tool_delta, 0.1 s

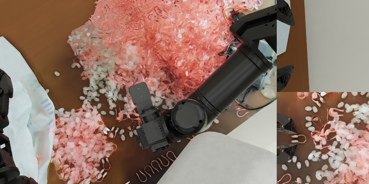R 40 1048 80, 0 100 1, 94 0 35, 24. L -393 800 217, -41 29 87, 90 -2 43, 92. Camera 1069, 0 98 21, 100 0 0

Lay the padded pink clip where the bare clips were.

R497499501500500500499
